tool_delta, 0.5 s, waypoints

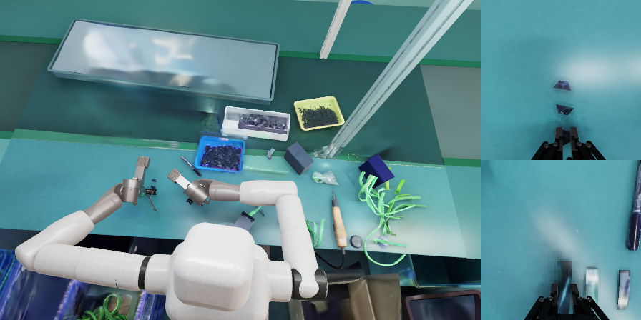R -197 1224 313, -20 96 17, 64 0 76, 16. L -402 1224 338, 2 97 26, 100 1 -9, 9. Camera 1250, 1 93 38, 100 -1 0

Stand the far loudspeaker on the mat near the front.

R498496508501500500511 L496498510500499500510
